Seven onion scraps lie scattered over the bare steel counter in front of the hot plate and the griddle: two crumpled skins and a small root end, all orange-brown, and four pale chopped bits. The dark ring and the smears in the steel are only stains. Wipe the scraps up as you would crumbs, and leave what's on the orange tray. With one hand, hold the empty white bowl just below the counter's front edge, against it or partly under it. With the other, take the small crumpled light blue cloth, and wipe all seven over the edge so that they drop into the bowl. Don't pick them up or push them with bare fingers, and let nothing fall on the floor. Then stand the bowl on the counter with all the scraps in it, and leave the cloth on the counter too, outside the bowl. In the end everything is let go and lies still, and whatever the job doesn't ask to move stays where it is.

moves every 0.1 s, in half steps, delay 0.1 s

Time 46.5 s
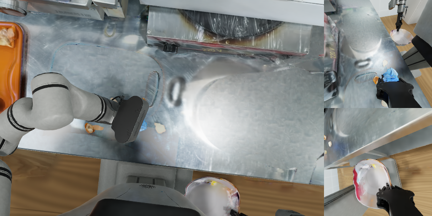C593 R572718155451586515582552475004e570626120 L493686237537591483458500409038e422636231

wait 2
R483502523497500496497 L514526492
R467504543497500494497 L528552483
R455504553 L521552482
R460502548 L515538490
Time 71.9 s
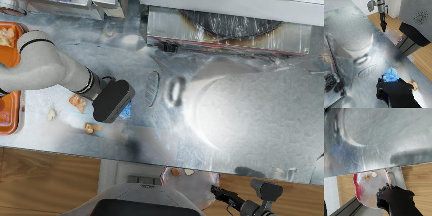C593 R555719176453587514583549474004e563634124 L481685248530592475435501424037e411606243

L448502528
L439502532499494502490
L462500520
L468500517
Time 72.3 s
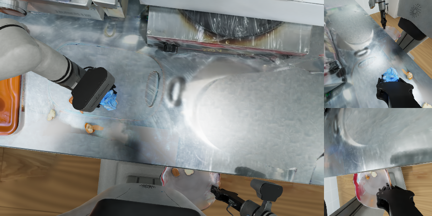C593 R555719176453587514583549474004e563634124 L471686253531592475437500422037e406606240

L468500517498498499490
L468500517
L475500512500496500490
L481500510
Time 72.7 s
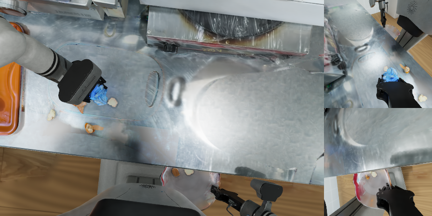C593 R555719176453587514583549474004e563634124 L465686256532591475438500421037e404605239

L484500507
L489500508
L490500506
L491500504
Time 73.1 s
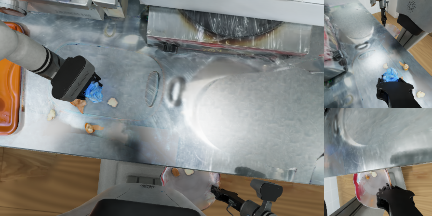C593 R555719176453587514583549474004e563634124 L462686258532592476439500421037e403605238

L491500504498498499490
L493500505
L494500503
hold
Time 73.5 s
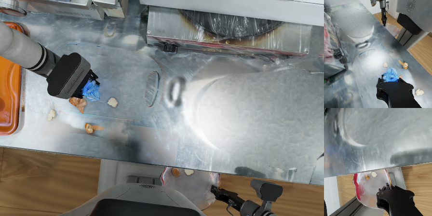C593 R555719176453587514583549474004e563634124 L460686259533591475440500420037e402605238

hold
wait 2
L509526491
L519552483
L521554479
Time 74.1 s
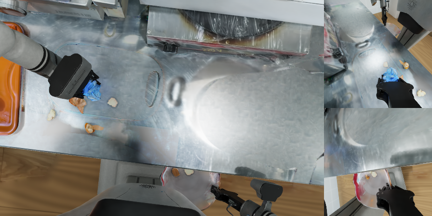C593 R555719176453587514583549474004e563634124 L461689258533591476440500420037e403607237

L530540475
L540532469
L552518460500496500490
L557506458500492500490
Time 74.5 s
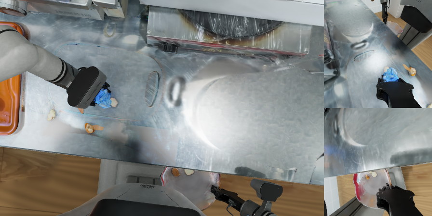C593 R555719176453587514583549474004e563634124 L468697253533591476441500419037e404612237

L544504465
L542504469502492501490
L554504464502484501490e509524496
L556504460501486498490e514530496
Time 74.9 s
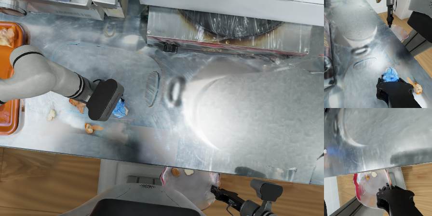C593 R555719176453587514583549474004e563634124 L478697246534592479448500414037e405614237

L556504465501486498490
L560504465500488500490
L560504467500492500490
L561504468
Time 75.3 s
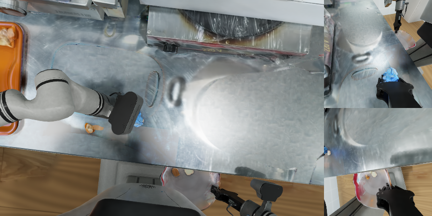C593 R555719176453587514583549474004e563634124 L491697239537591483459500409037e410619238

L563504469
L561502468
L560502467502512501490
L562504466502518501490e572518515
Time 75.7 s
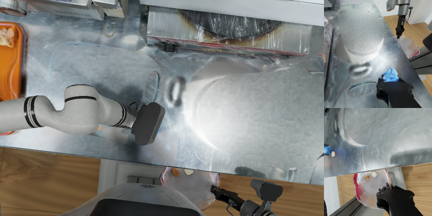C593 R555719176453587514583549474004e563634124 L504697233537591483459500409037e420621241

L548504474500514500490e558516507
L544502474500524500490
L548502471501534503490
L551502462499536502490
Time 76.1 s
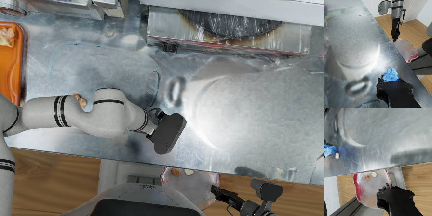C593 R555719176453587514583549474004e563634124 L514697228535591478445501416037e433623244

L546502457499536502490
L540504456499536502490
L539502453500538500490
L536502451502538501490
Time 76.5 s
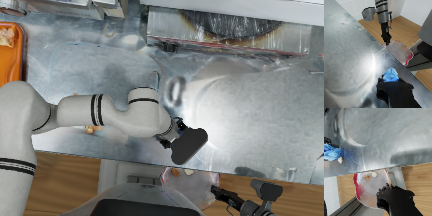C593 R555719176453587514583549474004e563634124 L524697220528591469425500434037e448621245

L535504449501538503490
L532504442499536502490
L530502437499536502490
L526504432501526503490
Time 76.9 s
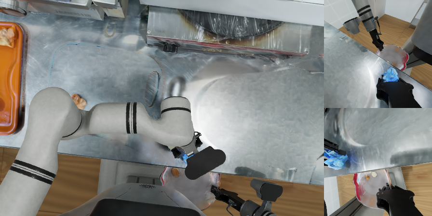C593 R555719176453587514583549474004e563634124 L532697210519591463410500456037e463619242

L525504429502514501490
L515504451502508501490e530482491
L515502451495504497490e519484495
L520500443489502496490
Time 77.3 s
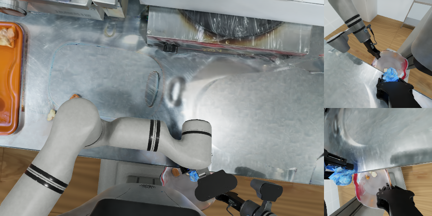C593 R555719176453587514583549474004e563634124 L536697198515591460407500464037e472618238

L513500459492502498490
L509484471492502498490
L512468470489500496490
L499462502496498498490e493464521
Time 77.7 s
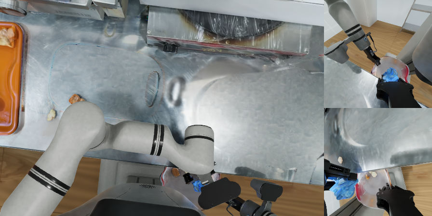C593 R555719176453587514583549474004e563634124 L539694190517587454406500465037e473617238

L483464543508496502490e487444532
L482468561514496503490
L475478557513494505490
L472486560511488504490
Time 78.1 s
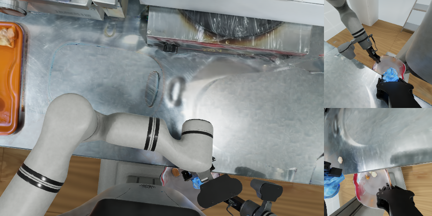C593 R555719176453587514583549474004e563634124 L536688197517589458408500462037e470610242

L468490567511486504490
L480496541505492503490
L476500539504486502490
L464500549504478502490
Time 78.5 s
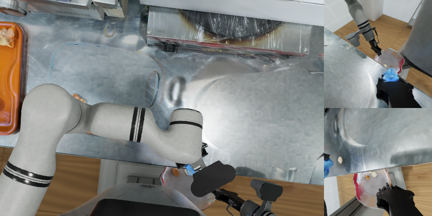C593 R555719176453587514583549474004e563634124 L531685207518592464411500454037e464606246

L462502561504476502490
L458502555502476501490
L451502551502474501490
L451502548502476501490
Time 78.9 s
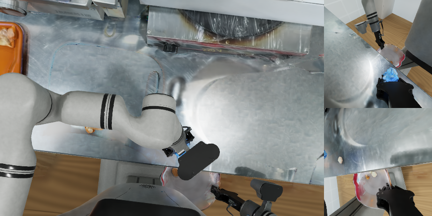C593 R555719176453587514583549474004e563634124 L523685218523592469420499439037e451605250

L446502541502478501490
L439502532502478501490
L433502530503478499490
L459502521503486499490e445512492
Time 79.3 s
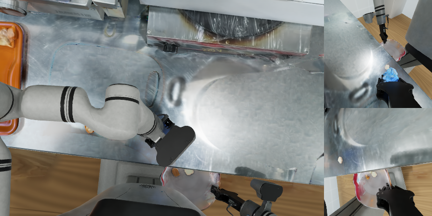C593 R555719176453587514583549474004e563634124 L511685226527593474431500427037e436605251

L457502513500488500490e447514489
L443500505500484500490
L426502510502480501490
L457500508500488500490
